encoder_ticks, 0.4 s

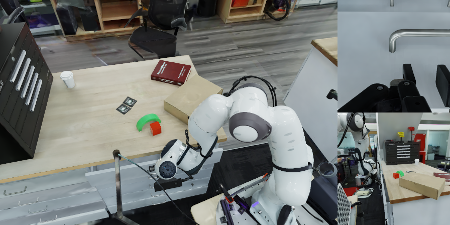R joints 41 29 9 -128 -83 150 136, 386 391 -73, 50 -8 -86, 18 98 1, 26. Camera -189 577 1057, 61 -25 -75, -38 -93 0
2510,2379,2154,590,1103,3751,3595,26

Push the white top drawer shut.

2475,2405,2138,633,1107,3776,3529,26
